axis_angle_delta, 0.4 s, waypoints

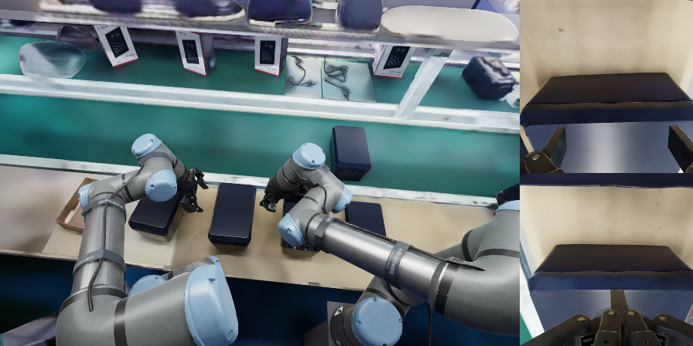R 340 21 180, 0 37 -93, -100 -1 0, 0. L 340 234 167, 1 -37 -93, 100 1 1, 88. Camera -117 6 1022, 57 4 -82, 9 -100 2

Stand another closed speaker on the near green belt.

right position: 0.0 0.3 -2.2; rotation: 0.66 0.23 -0.71 0.1
left position: -0.2 -0.3 -2.3
